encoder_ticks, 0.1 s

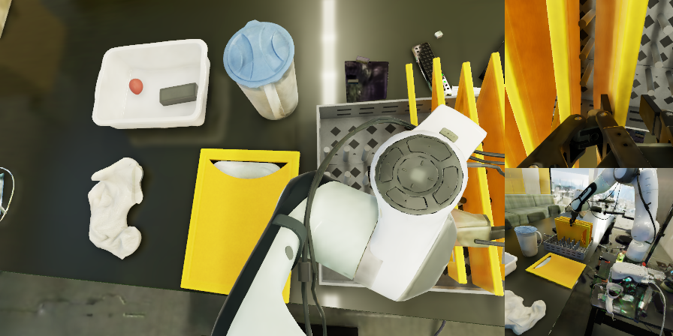R joints -26 24 -2 -112 -6 155 -27, 613 -331 280, 26 -20 -95, -3 98 -21, 35. Camera 453 -195 906, 25 24 -94, 6 -97 -24
1748,2319,2028,770,1980,3809,1745,35

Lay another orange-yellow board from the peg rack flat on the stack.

1751,2345,2023,795,1975,3820,1748,0
